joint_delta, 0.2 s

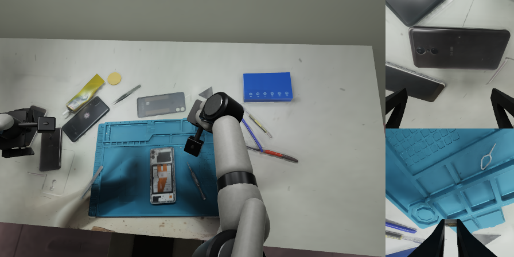R joints -46 36 -47 -62 -67 -47 -48, 521 -270 53, 15 -7 -99, 38 93 -1, 13. L joints -86 27 -118 -70 49 31 -36, 425 266 92, -3 16 -99, -97 -25 -1, 88. Camera 277 -301 760, 30 12 -95, 9 -99 -9

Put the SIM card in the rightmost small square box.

R498493506510494492505495 L500500500500500500500502
